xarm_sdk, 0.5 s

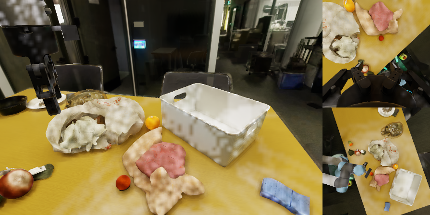R 330 10 314, -2 0 -100, -65 -76 1, 85. Camera 116 -335 470, 81 33 -48, 36 -93 -3
arm.set_servo_cartesian([329.6, 9.6, 313.6, 179.3, 1.1, -40.5])
arm.set_gripper_position(850)

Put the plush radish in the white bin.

arm.set_servo_cartesian([318.4, 135.4, 202.8, 179.4, 0.4, -44.9])
